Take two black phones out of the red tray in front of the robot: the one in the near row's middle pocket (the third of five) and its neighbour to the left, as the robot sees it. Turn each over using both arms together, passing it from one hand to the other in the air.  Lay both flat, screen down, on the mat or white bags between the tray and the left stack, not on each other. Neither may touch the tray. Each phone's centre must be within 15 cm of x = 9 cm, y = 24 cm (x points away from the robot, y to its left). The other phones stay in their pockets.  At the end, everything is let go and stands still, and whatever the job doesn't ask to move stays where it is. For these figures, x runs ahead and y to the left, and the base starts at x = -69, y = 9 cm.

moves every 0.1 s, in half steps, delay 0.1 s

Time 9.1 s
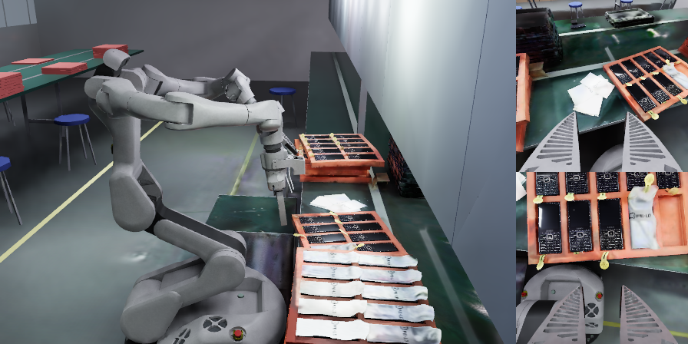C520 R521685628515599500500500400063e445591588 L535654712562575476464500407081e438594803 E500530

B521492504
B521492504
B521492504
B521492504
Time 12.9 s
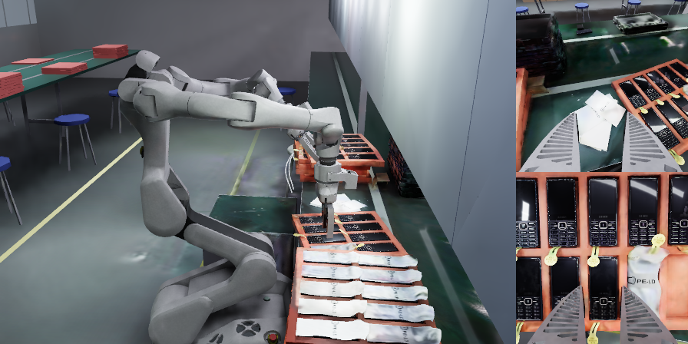C520 R557696625504600501505501400063e488593598 L563654709563575479468500405081e461594795 E500530

R498512496496498506500
R498510500
R492518494
R492518490
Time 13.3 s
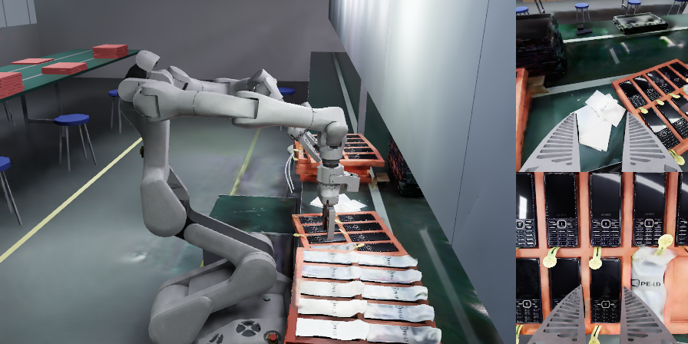C520 R558697626501600500505500400063e490594605 L563654709563575479468500405081e461594795 E500530

R492516490
R492514492
R494514494
R496510492e500490500
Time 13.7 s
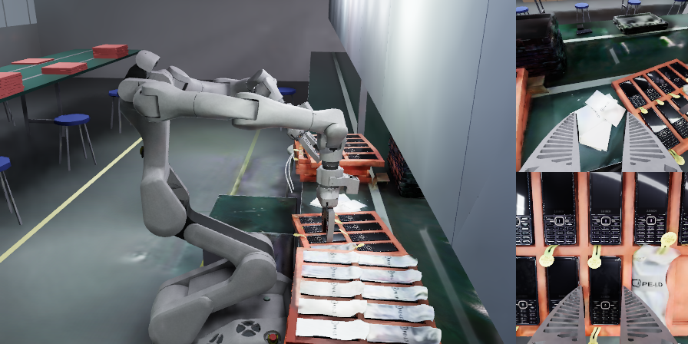C520 R557699625501600500506500400063e491594605 L563654709563575479468500405081e461594795 E500530

R496508494e500488498
R498500494498498500494
R496504494498500500494
R498504494500500500488
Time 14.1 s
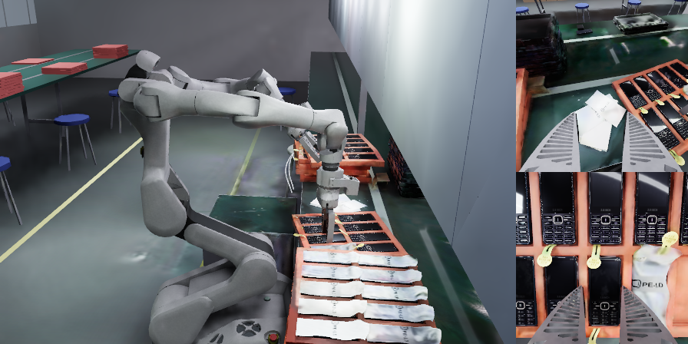C520 R557700625501600500506500400060e491593605 L563654709563575479468500405081e462594795 E500530

R500504492500500500488
R500504494498500500488
R498504498498500500488
R496504498500500502494
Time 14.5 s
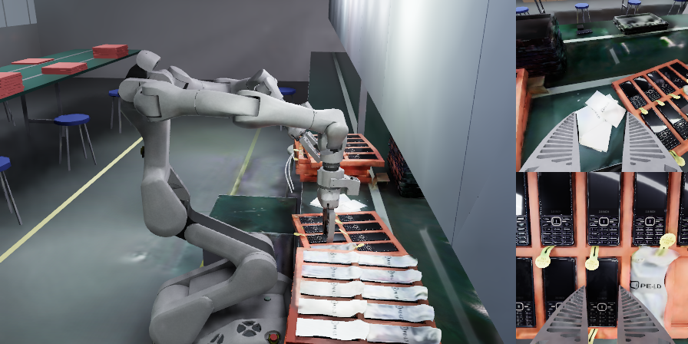C520 R558700625501600499506499400051e491593605 L564654709563575479468500405081e462594795 E500530

R496504498500500502494
R494506498500500502494
R494504498500500500504
R494502498
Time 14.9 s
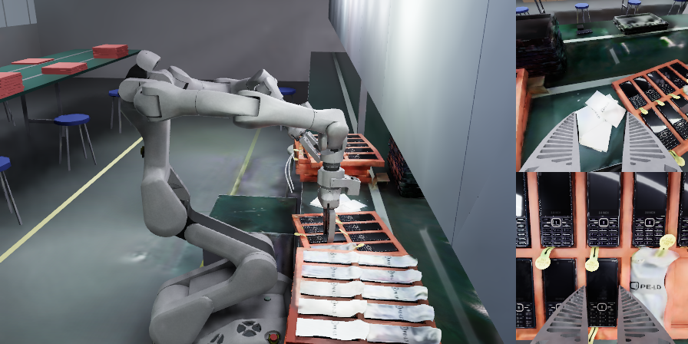C520 R558700625501600499506499400051e491593606 L564654709563575479468500405081e462594795 E500530

R494502498
R496502498e502506510
R496502498e502506510
R494504498
